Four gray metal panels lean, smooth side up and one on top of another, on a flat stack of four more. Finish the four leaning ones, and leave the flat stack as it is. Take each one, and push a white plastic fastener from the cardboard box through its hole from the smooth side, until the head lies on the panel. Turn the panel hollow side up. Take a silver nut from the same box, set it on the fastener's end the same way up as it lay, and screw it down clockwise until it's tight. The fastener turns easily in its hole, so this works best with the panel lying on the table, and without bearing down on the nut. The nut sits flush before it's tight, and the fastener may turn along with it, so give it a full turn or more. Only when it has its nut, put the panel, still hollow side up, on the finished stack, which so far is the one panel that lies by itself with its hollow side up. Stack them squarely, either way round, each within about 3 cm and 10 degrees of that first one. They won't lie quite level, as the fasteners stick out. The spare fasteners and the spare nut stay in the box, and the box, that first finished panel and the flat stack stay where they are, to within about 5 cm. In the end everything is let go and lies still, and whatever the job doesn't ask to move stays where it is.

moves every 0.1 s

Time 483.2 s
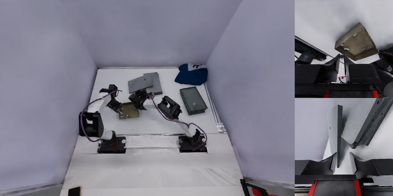C559 R488733405526530592547579461046 L444721348497600500554501584015

R495491516502502505500
R496487520503503506500
R497487522503503506500
R499489521503503505500
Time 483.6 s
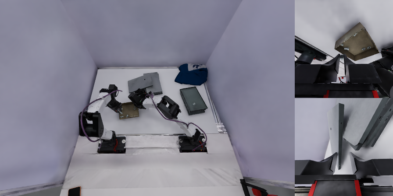C559 R487732409527529592544581461046 L444721348497600500554501584015

R498491517502503505500
R496491515502502505500
R495490515503502505500
R497491515502502504500
